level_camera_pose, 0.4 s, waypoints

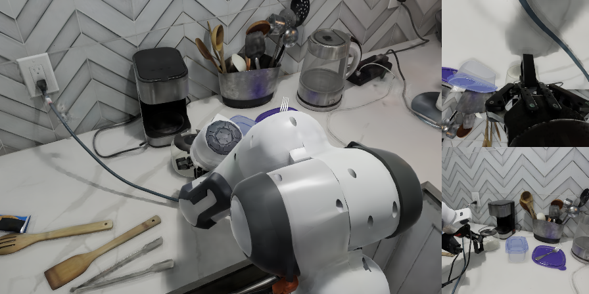R -59 803 803, -19 79 58, -95 0 -31, 26. Camera 896, 0 68 73, 100 0 0
R485701451481579558405500469026

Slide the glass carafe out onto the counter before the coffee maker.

R484706452479577561406500467000
